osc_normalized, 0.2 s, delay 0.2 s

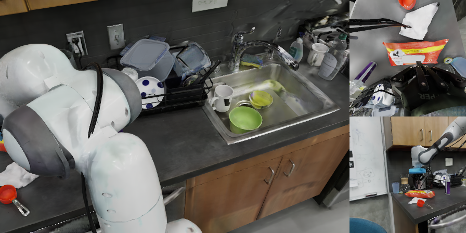R 597 251 145, 23 -17 -96, 64 77 2, 0. Camera -219 35 881, 67 -26 -70, -35 -94 2

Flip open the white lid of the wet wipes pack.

[0.000, -0.003, -0.003, -0.003, 0.001, 0.000, 1.00]
